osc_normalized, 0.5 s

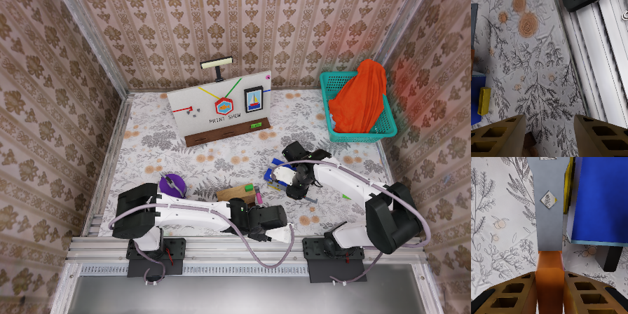R 192 -184 63, 5 8 -100, 91 -41 1, 18. L 64 -89 92, 21 -44 -87, -90 26 -35, 38. Camera -165 4 949, 49 2 -87, 0 -100 -3

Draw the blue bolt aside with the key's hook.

[0.289, -0.017, 0.064, 0.218, 0.003, -0.280, 0.91, 0.000, 0.000, 0.000, 0.000, 0.000, 0.000, 0.17]
